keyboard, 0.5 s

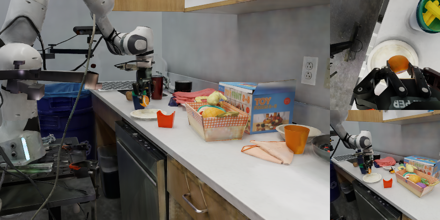R -101 295 1457, -2 100 1, 68 1 73, 44. Camera 372, 0 23 97, 100 0 0

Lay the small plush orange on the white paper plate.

> a2 f20 w2 e1 x40
